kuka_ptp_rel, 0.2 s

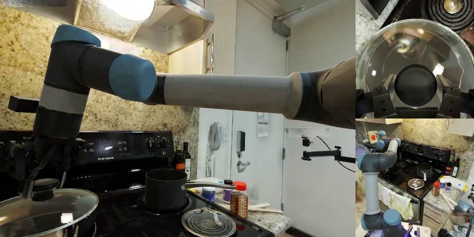R joints -140 -59 56 -102 -92 7, 505 592 265, 22 14 -97, 55 -84 0, 51. Camera 61 598 400, 80 -59 2, -59 -80 4

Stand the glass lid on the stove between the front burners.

PTP_REL {A1 0.00, A2 -0.02, A3 0.19, A4 -0.17, A5 0.00, A6 0.00}
GRIP(10.9)
